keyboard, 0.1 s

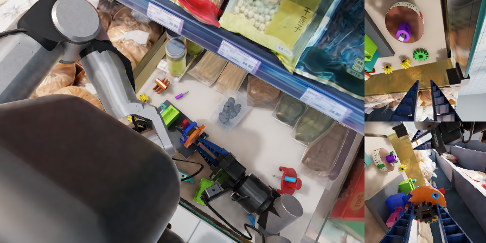R 51 783 205, -72 2 69, 18 -96 21, 38. L -171 780 236, -32 87 38, -76 1 -65, 20. Camera 886, 0 94 33, 100 0 0

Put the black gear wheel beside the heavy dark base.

R> a1 w1 x38 L> x1
